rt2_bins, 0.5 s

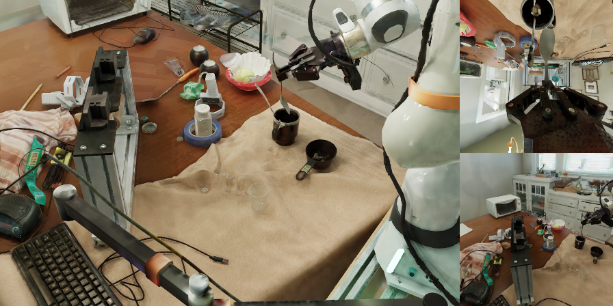R 466 -203 242, 65 63 -42, -71 71 -2, 13. Camera -118 763 948, 46 -60 -65, -79 -61 0

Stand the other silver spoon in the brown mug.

0 130 117 127 135 125 124 255
